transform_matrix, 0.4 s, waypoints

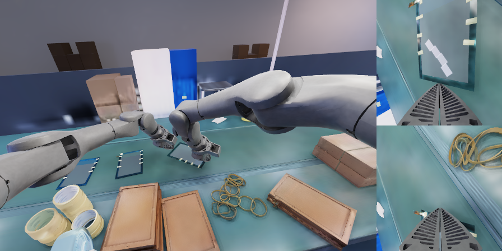R 500 -54 69, 46 -29 -84, -75 38 -54, 0. L 611 153 70, 51 -23 -83, -73 40 -56, 0. Base. Camera -115 26 632, 87 3 -50, 1 -100 -4
right matrix: -0.478 -0.751 0.455 0.500 -0.877 0.380 -0.294 -0.054 0.048 -0.540 -0.840 0.069; gripper: 0.000
left matrix: -0.463 -0.728 0.506 0.611 -0.886 0.401 -0.233 0.153 -0.033 -0.556 -0.830 0.070; gripper: 0.000
base: 0.000 0.000 0.000

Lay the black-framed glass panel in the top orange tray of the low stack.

right matrix: -0.476 -0.751 0.457 0.500 -0.878 0.379 -0.293 -0.054 0.047 -0.540 -0.840 0.069
left matrix: -0.465 -0.727 0.505 0.611 -0.885 0.395 -0.247 0.153 -0.020 -0.561 -0.827 0.070
base: -0.001 -0.019 -0.001
